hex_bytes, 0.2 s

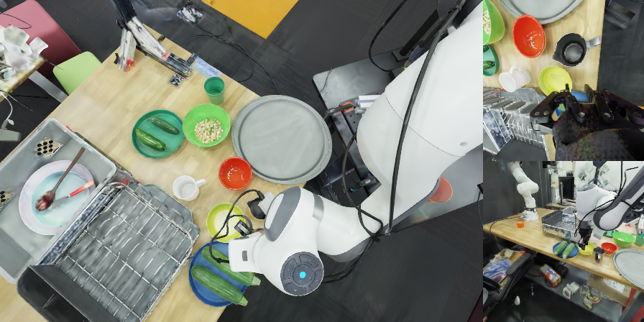R 21 756 1, -20 96 18, 74 26 -62, 42. Camera 854, 0 96 28, 100 0 0

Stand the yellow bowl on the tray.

7F98017F78057F97FD881
